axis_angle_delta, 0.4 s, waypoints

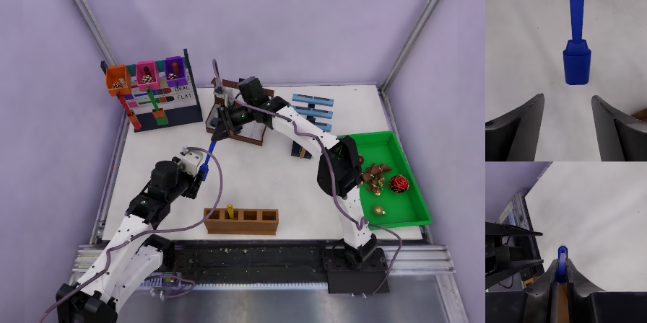R 355 140 215, -4 90 -43, 69 -29 -67, 7. L 241 216 147, 76 -32 -57, -47 -87 -14, 55. Camera -157 29 973, 48 2 -88, 0 -100 -3

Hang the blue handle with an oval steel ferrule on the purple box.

right gripper: 0.0
left position: 0.0 -0.4 -0.7; rotation: -0.47 0.72 -0.52 1.5; gripper: 5.5
